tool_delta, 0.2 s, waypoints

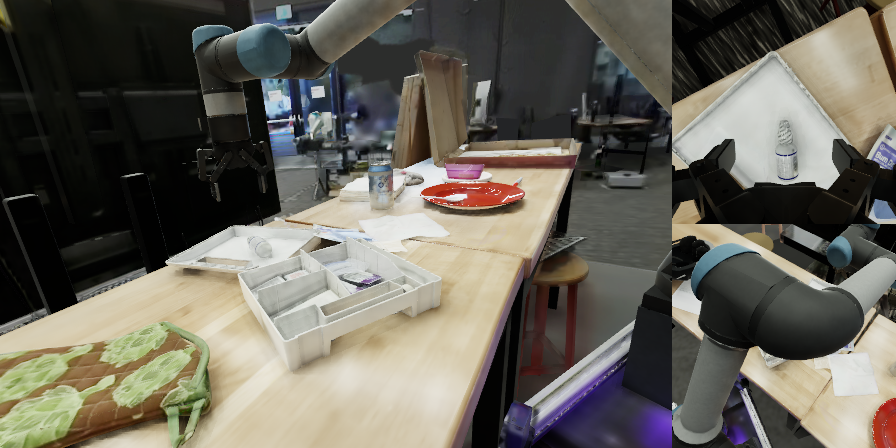R -211 146 697, 0 100 -1, 88 1 47, 85. Camera 266, -3 31 95, 100 9 0

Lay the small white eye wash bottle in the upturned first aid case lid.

R501500503500500500501
